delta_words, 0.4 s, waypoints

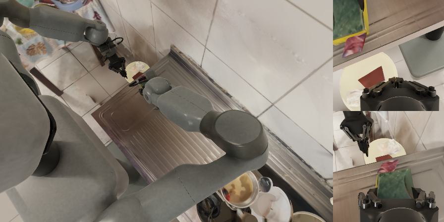R -78 921 437, -18 87 47, 90 -5 44, 76. L -214 997 523, 33 89 -31, -89 19 -41, 4. Camera 949, 0 95 32, 100 0 0

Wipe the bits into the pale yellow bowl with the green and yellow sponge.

R left 18 away 26 cw 1 tipright 1 close 16 L right 0 tipaway 0 close 4
